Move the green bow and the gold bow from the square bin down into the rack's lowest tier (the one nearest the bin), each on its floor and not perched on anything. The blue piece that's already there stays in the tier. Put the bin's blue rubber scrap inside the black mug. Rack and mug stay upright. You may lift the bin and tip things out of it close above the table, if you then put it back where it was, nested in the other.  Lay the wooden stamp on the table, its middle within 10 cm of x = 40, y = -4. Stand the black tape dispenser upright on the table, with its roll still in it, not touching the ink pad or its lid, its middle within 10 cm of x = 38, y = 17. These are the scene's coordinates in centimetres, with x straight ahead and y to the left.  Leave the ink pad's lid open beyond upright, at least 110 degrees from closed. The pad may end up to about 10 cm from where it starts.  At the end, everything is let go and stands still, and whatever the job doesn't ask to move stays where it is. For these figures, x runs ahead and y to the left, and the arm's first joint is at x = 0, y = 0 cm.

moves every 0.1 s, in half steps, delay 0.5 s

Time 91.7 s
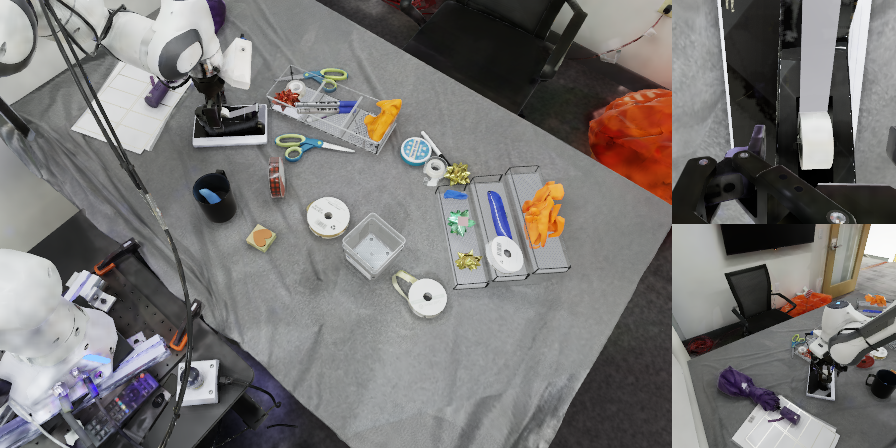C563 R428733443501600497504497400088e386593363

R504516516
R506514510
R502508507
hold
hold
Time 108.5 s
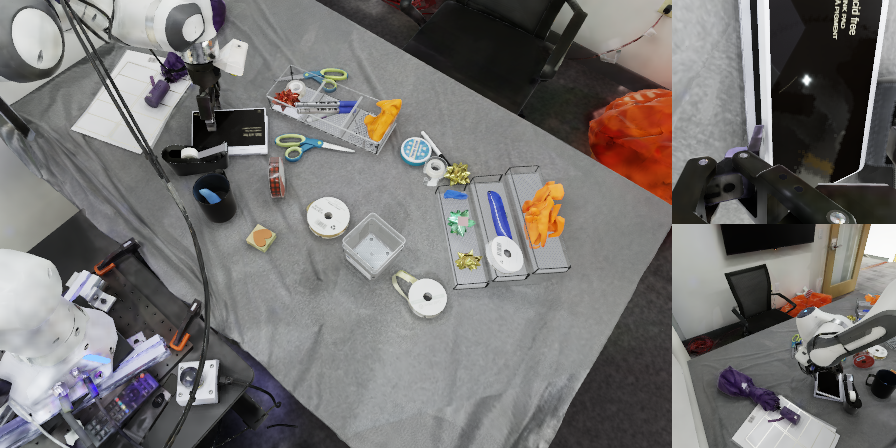C563 R423735442501595468504468405088e386603371

R495458470
R495454480
R495448497
R493440511
R495448513
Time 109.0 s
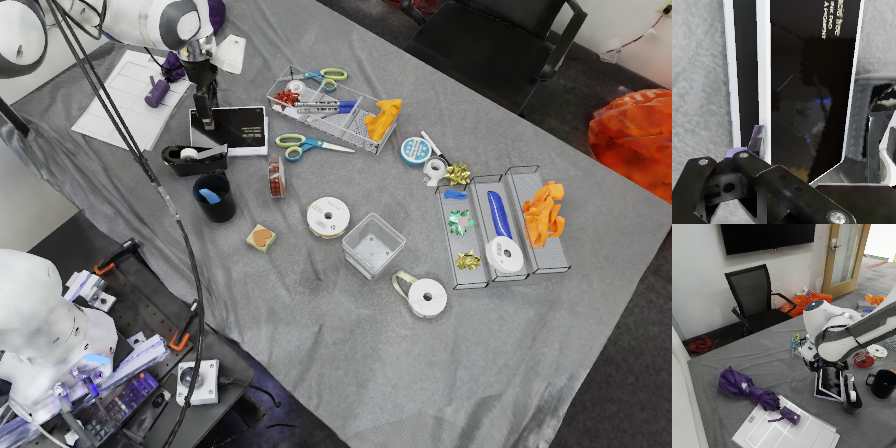C563 R424728438501596471504471404088e386597366

R497460514
R499472510
R502480509
R502484509
R502484509
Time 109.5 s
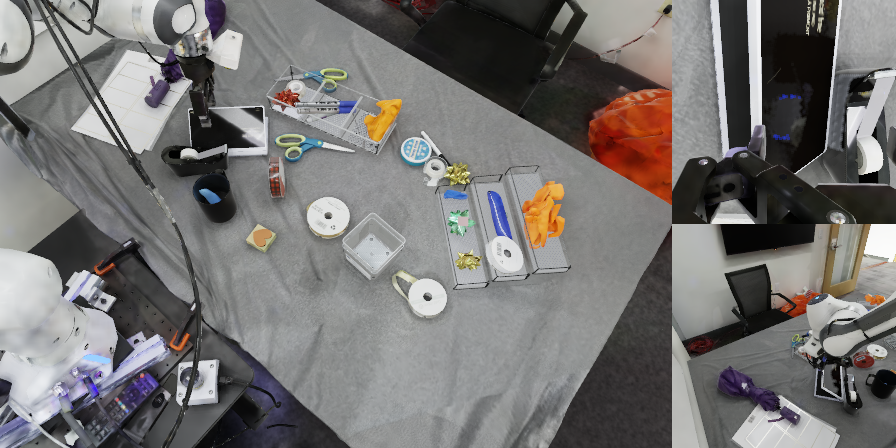C563 R423722436501596471505471405088e385593363

R500484508
R500486506
R499492504
hold
hold
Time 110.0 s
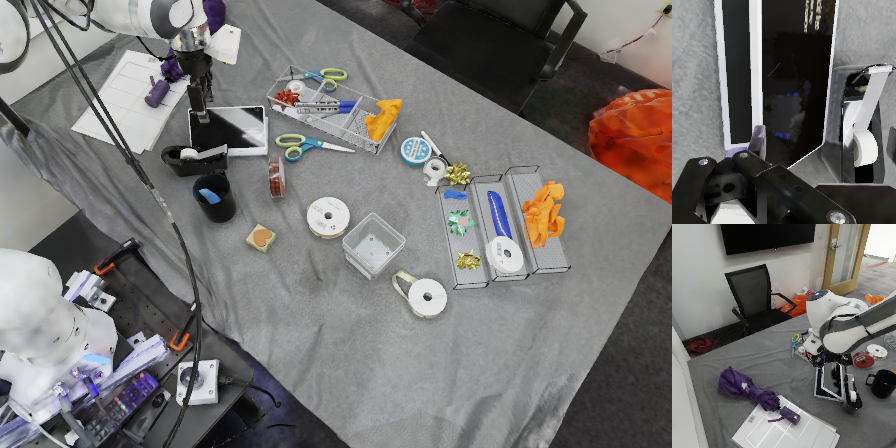C563 R423720437501596471505471404088e385591362

R501504496
R501504496
R500504498
R499504498
R499504498
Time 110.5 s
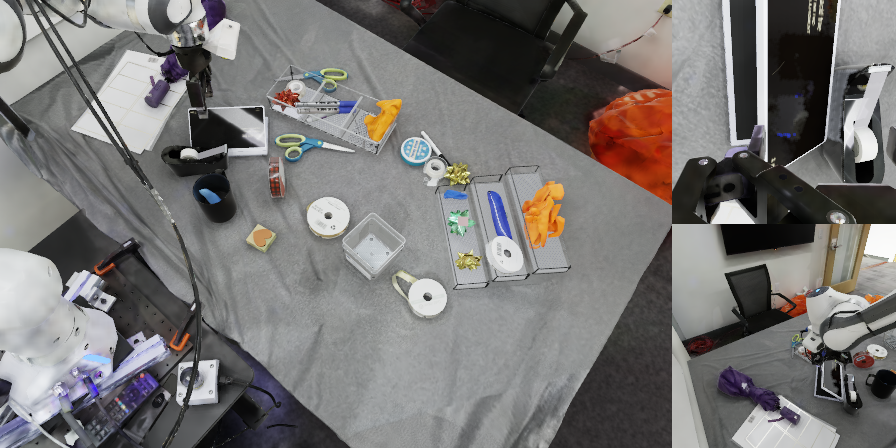C563 R423718438502596472505472404088e385591361

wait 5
R515510514486502498500
R532522527471502499500
R547532543457502497500
R556544556455502497500
R550548554466502497500
R542556540476502498500
R531552524486502498500
R523542514492502500500
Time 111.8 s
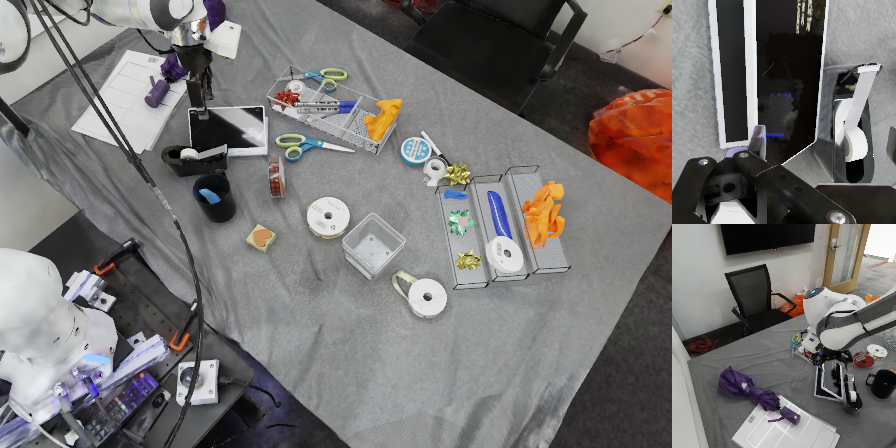C563 R424717436501594465505465407088e385594364

R516530508
R511522505
R508518502
R508518500
R507520498
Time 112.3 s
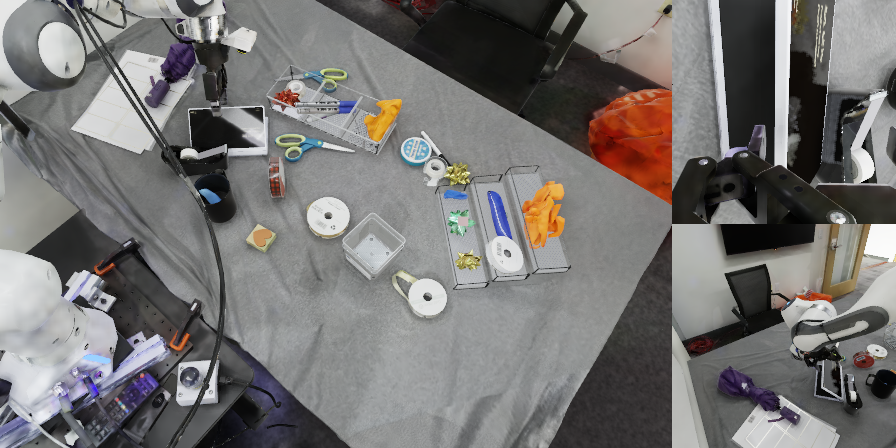C563 R430725440503585448504448415088e388613375

R507522498
R507520498
R506518501
R507514504
R507512506
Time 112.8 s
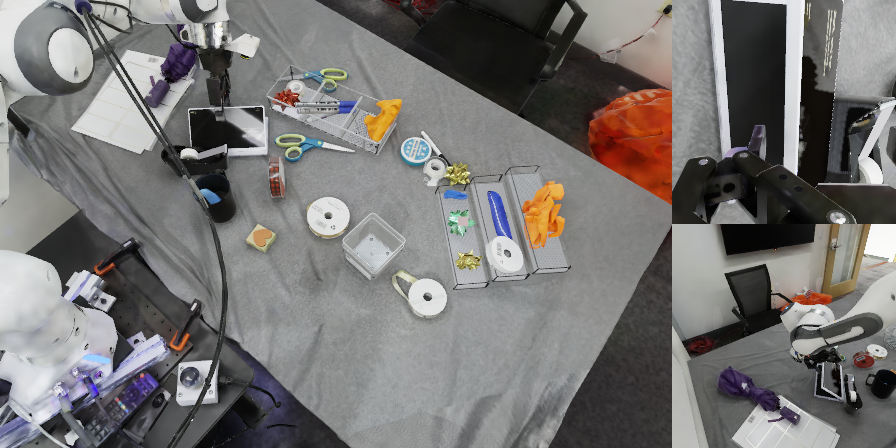C563 R430728440503584446504446416088e389617377

R507512506
R507512506
R507512506
R503508505
R499506504
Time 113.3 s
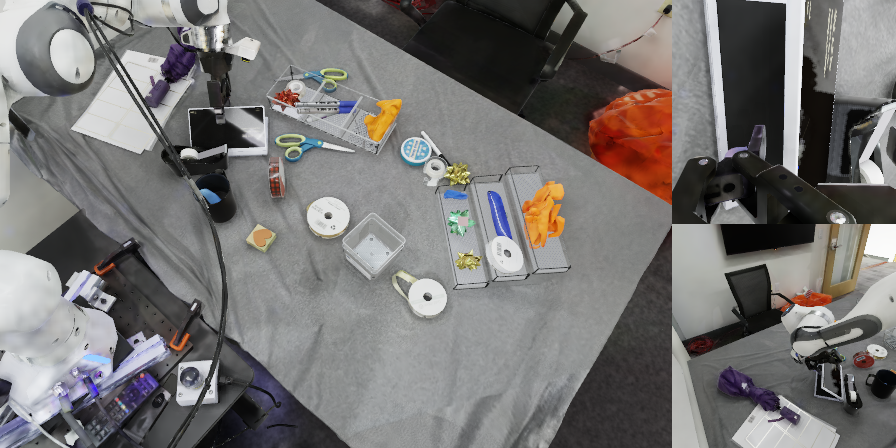C563 R431729439503584446504446416088e389617377

R497502505
R497500505
R497498503
hold
hold
hold
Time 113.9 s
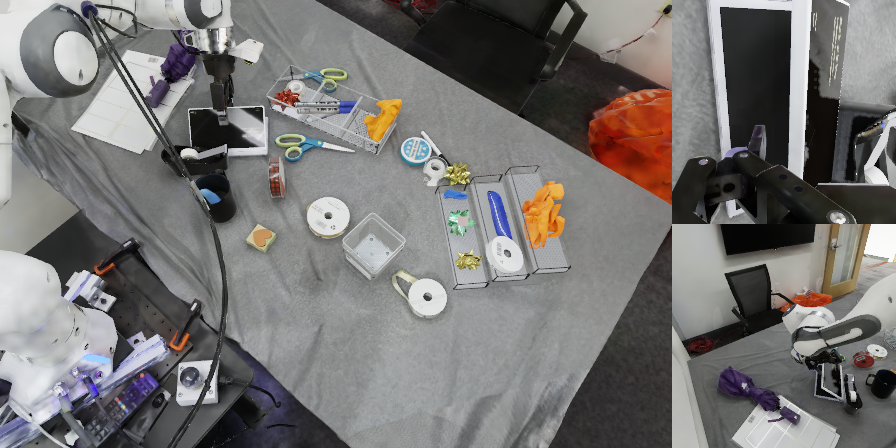C563 R432731439502585447504447416088e390618377

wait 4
R501492490
R501486482
R501478473498500500472
R501468465498500500472
R498456467500500500475
R497446470500500500484
R496454474500500500460
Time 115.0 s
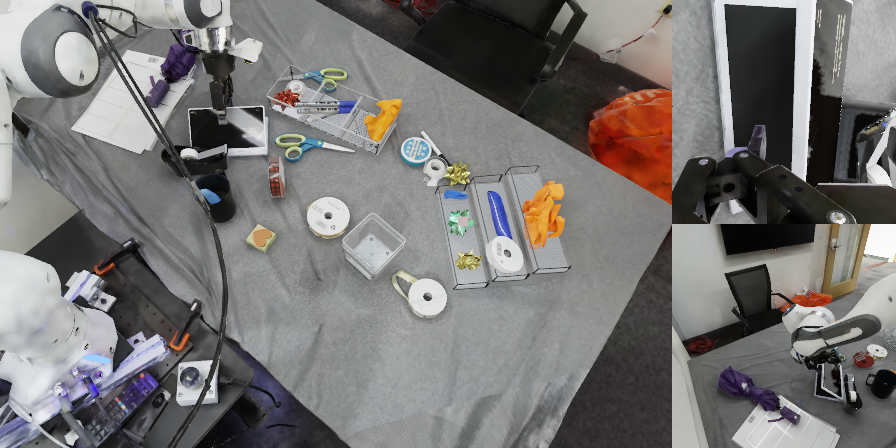C563 R431731440502585447504447415088e390618377

R496466476500500500460
R494478476498500501460
R494486476498500501460
R494490476498498501462
R494490476498498501471
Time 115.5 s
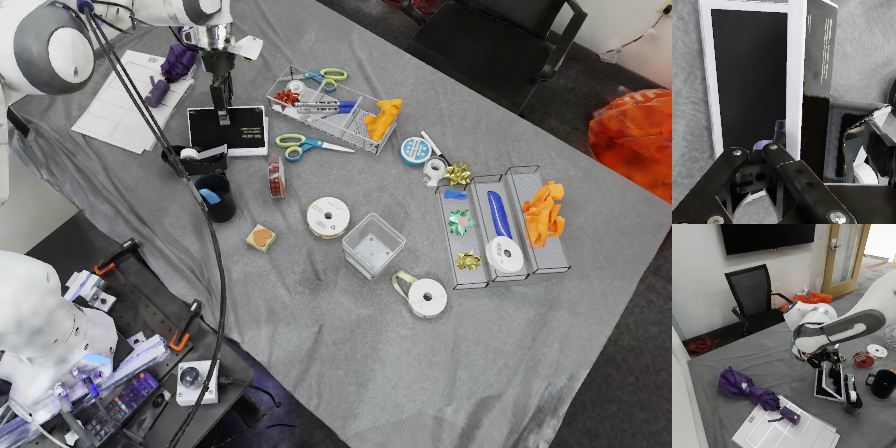C563 R432727438502585447503447415059e390615376

R495488480498498500480
R495490486498498500489
R496494491498498500489
R497496495498498500489
hold
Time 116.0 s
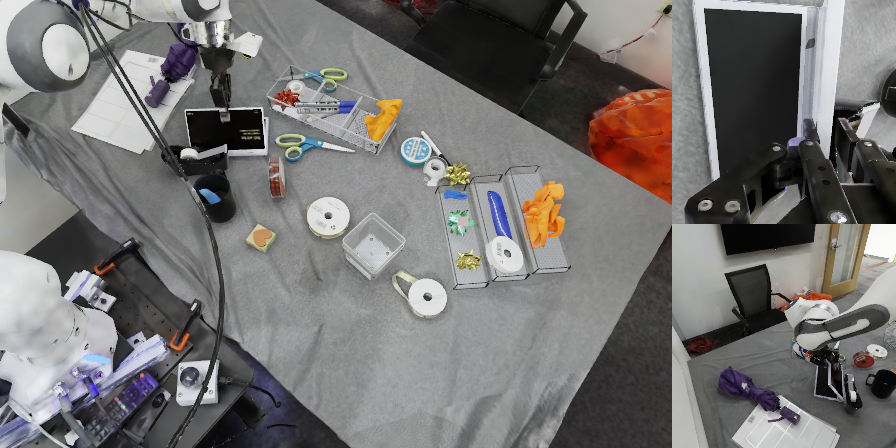C563 R432725437502585447503447415016e390612375

hold
hold
hold
R491498504514500502490
R482494508528500503490
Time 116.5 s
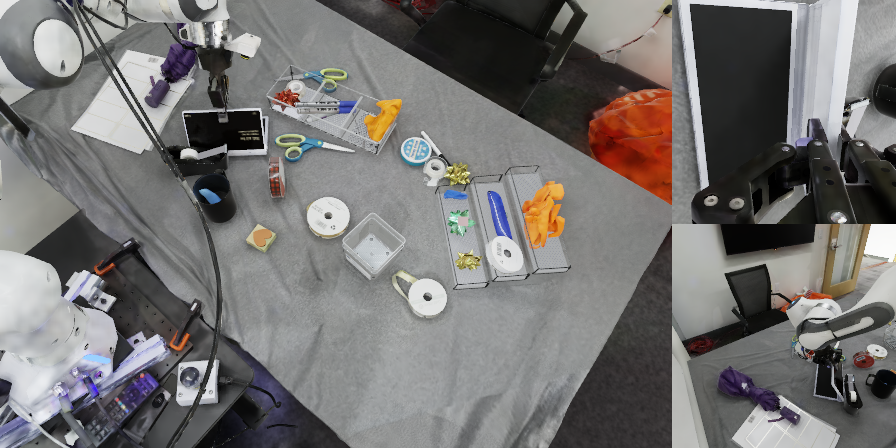C563 R431723435502585447503447415011e389610374

R480492507528500503490
R471488507534502503490
R466488510536502505490
R466488510536504505490
R466488512542504507490
R467488514548504506490
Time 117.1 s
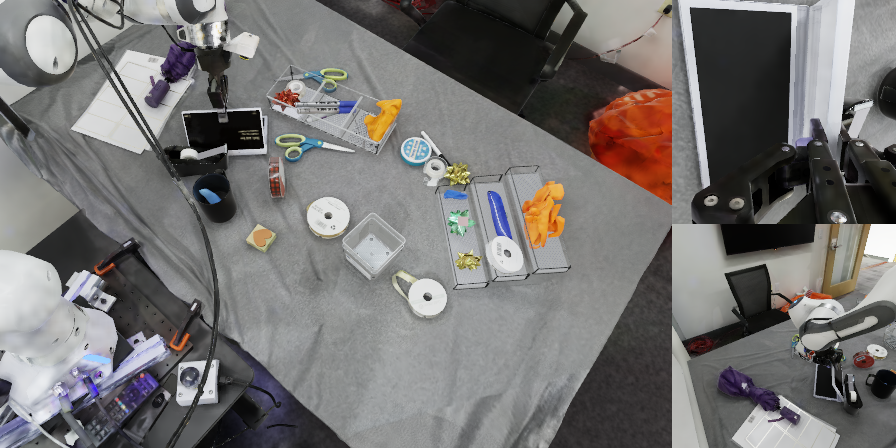C563 R431723436503587451504451413011e389606372

R472490512540504506490
R474490512542504507490
R480492515546504508490
R484494521552504507490
R489498520554504508490
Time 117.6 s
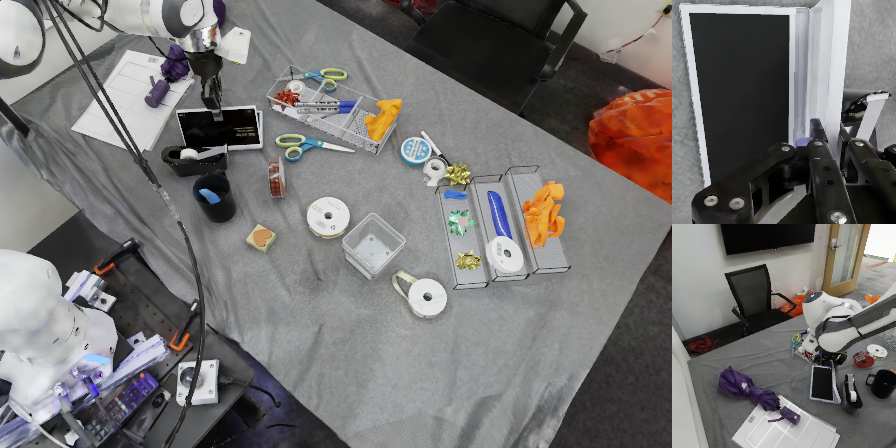C563 R428722437504595469505469405011e386594364

R492498515540504506490
R495498511526504504490
R497498514516504504490
R497498520509504504490
R499498520507504504490
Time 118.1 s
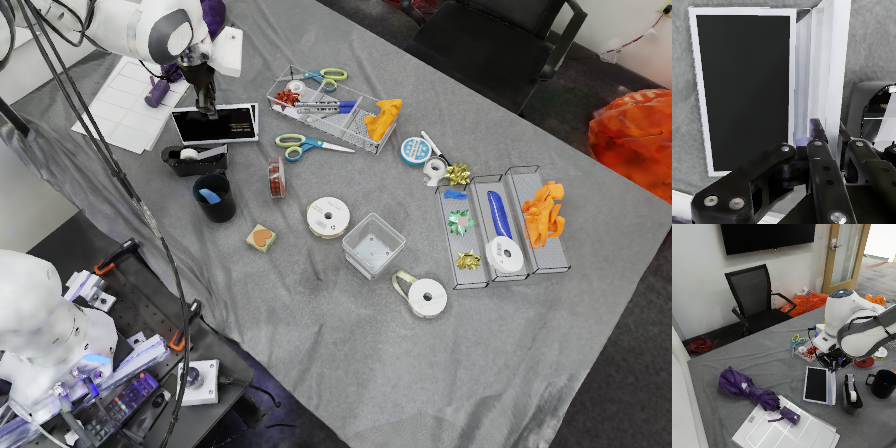C563 R425721438502600494506494400011e386585355

R501498521507504504490
R503498519505504503490
R506498516
R507498512
R506498510
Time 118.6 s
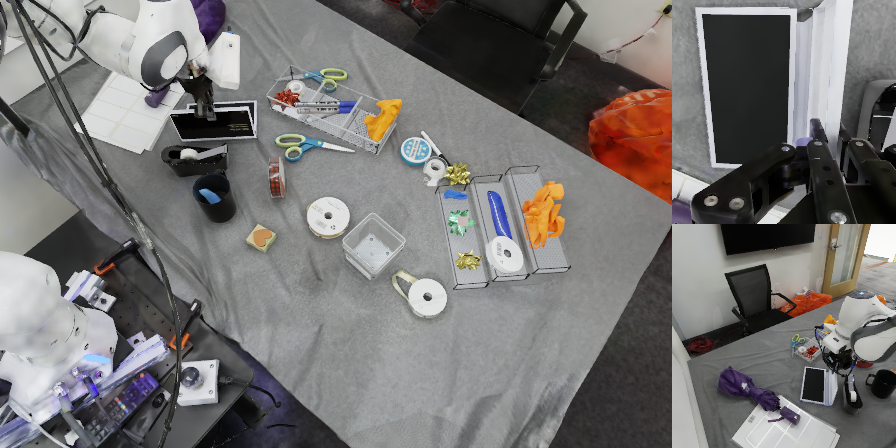C563 R424721437501600506506506400011e387582351

R506500510
R504502507
R503504505
R501504502
R500504500
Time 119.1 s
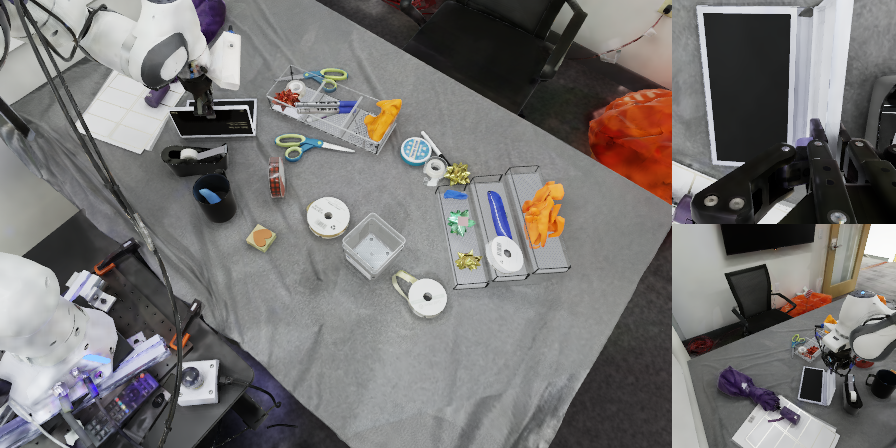C563 R424721438499600508504508400011e388582351

hold
hold
hold
hold
hold
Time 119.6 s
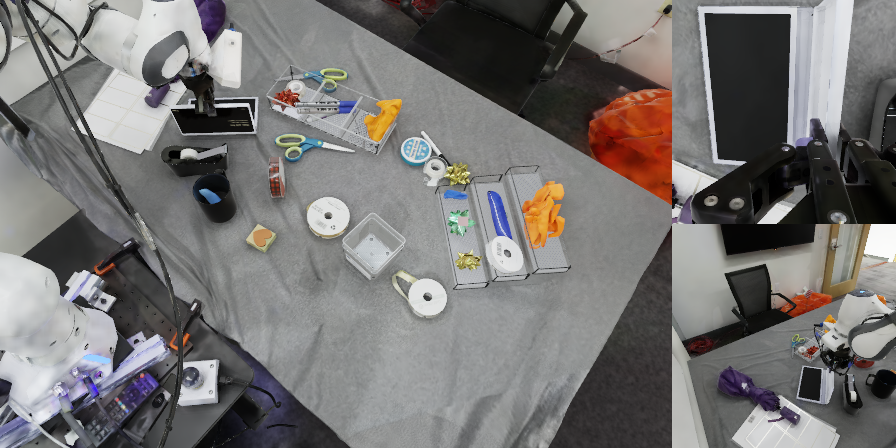C563 R425721440500600509504509400011e388582351

R499500498500500500526
R499500498500500500526
R499500498500500500525
R499500498500500500516
R499500498500500500508
hold
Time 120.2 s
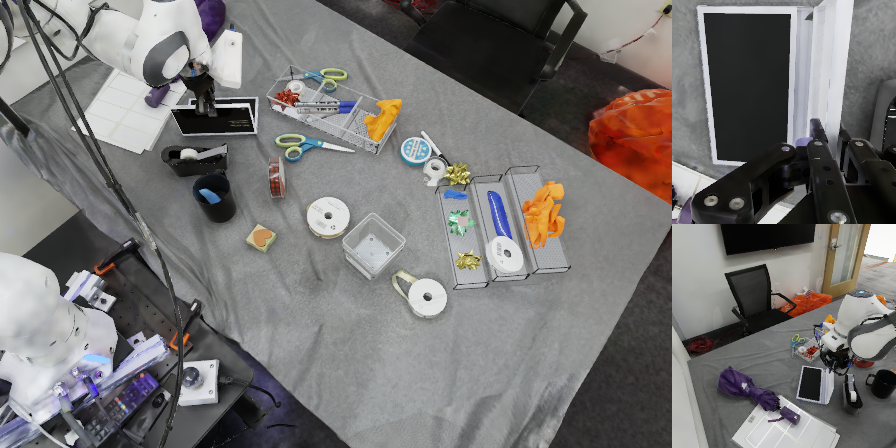C563 R425721440500600509504509400011e388582352

hold
hold
hold
hold
hold
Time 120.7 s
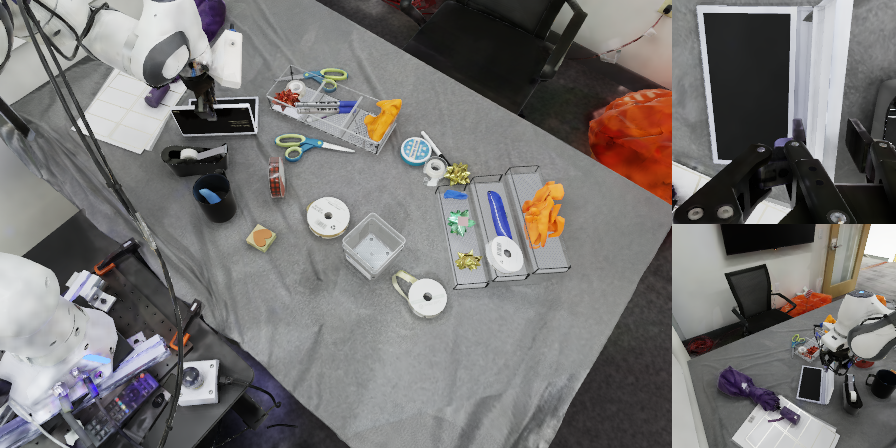C563 R425721440500600508504508400036e388582351

hold
R498502483
R498504468
R499506454
R501502447
R504498445
R506494444
R506490446
R505486450
R505480456
R504476462
R505472464
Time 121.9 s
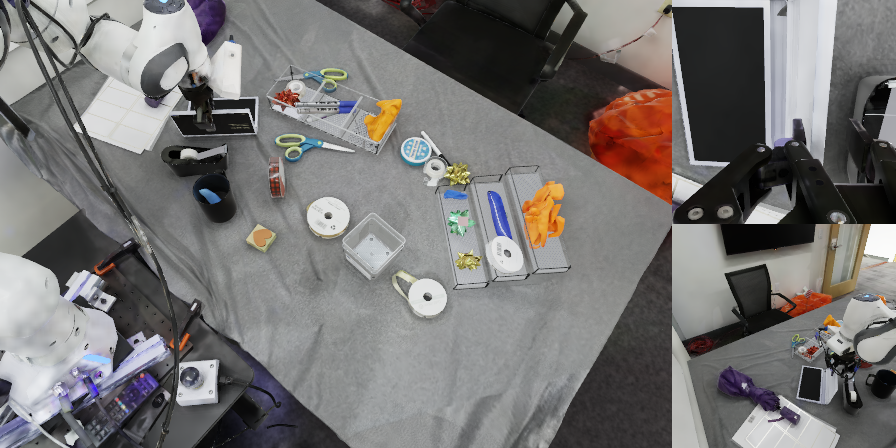C563 R424724433499600507504507400036e388581350

R505472466
R505466464
R506460462
R506452460503498497540
R506446460503498497540
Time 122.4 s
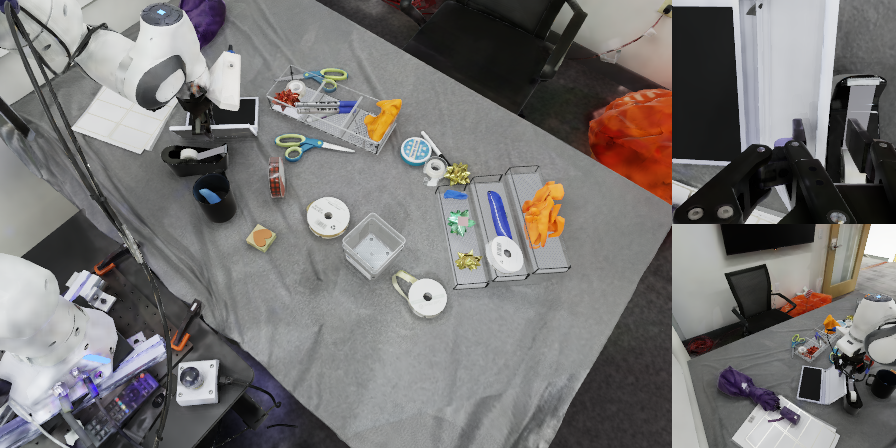C563 R424723425499600507503507400036e388578346

R506420467501498496540
R503396472500498498540
R501374480500500498532
R500362484500502498523
R500396484500502498514
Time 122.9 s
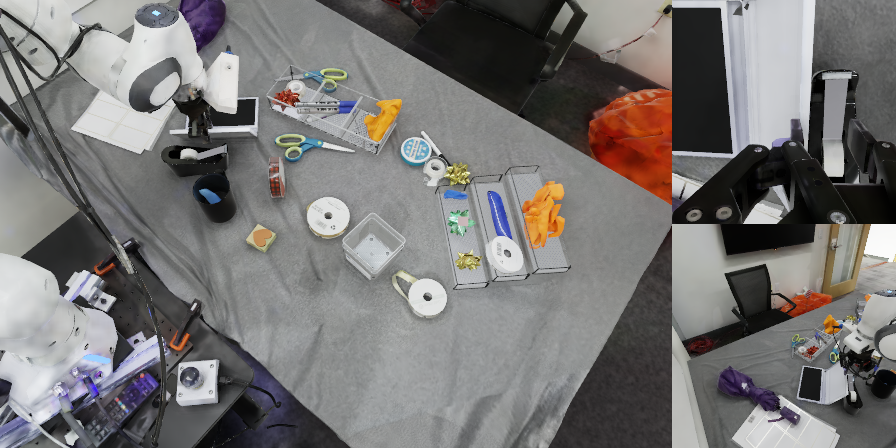C563 R425719421499600508503508400043e387574339

R502436484499502498506
R503472486
R505496487497504495500
R507502487497504495500
R507502489497504495500
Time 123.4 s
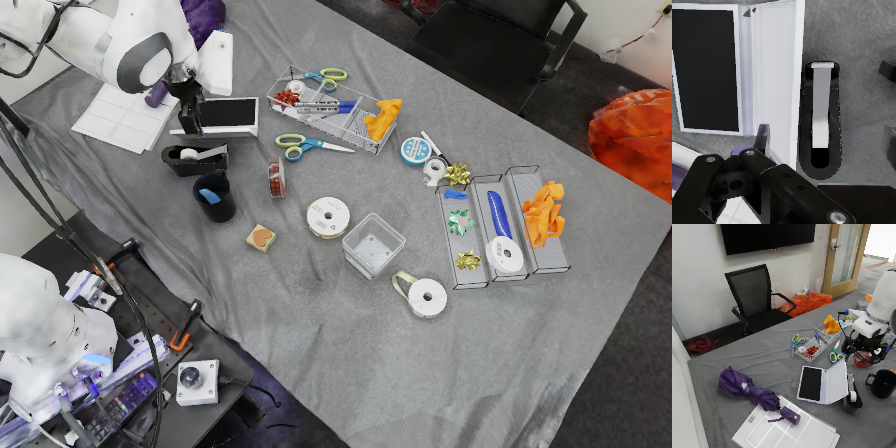C563 R425701419498600509505509401086e385569327

R506498493
R505496497
R502496499
R502496500
R500496500
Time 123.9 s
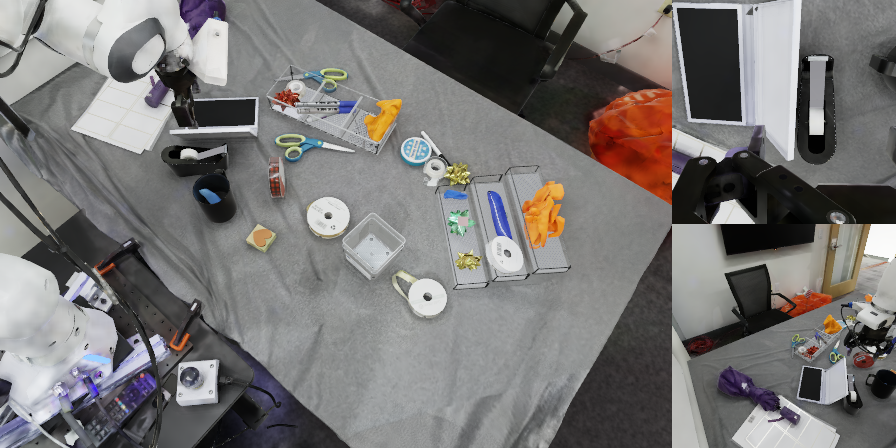C563 R424696418498600509505509401088e384567322

hold
hold
hold
hold
hold
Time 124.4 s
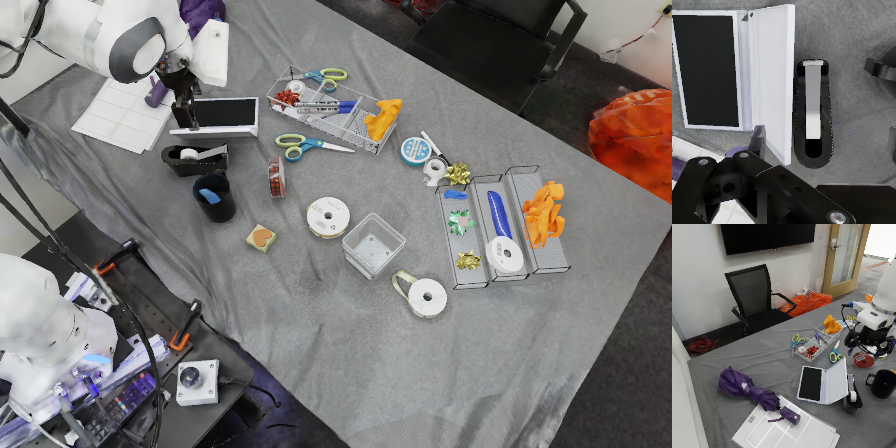C563 R425696417500600508503508400088e384567321

hold
hold
hold
hold
hold
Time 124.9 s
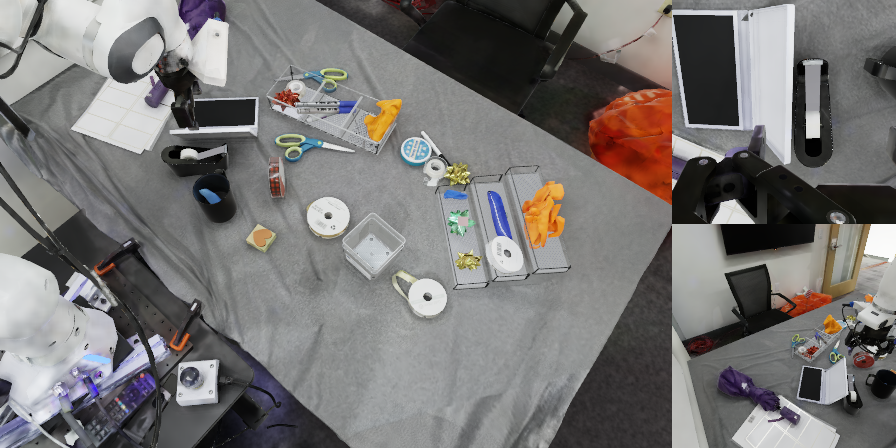C563 R425696417500600508503508400088e384567321

hold
hold
hold
hold
hold
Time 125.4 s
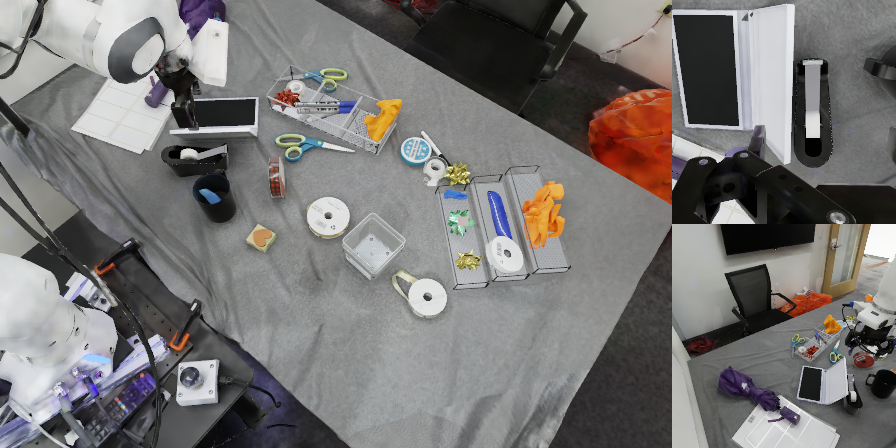C563 R425696417500600508503508400088e384567321

hold
hold
hold
hold
hold
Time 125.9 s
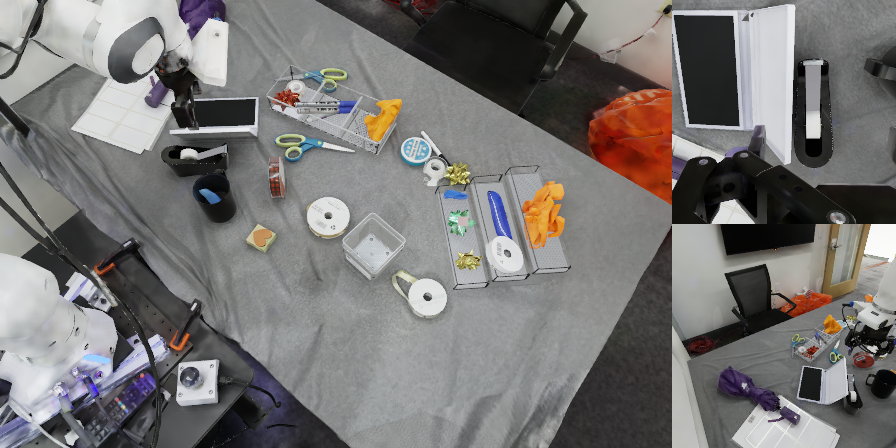C563 R425695417500600509503509400088e384567321

done
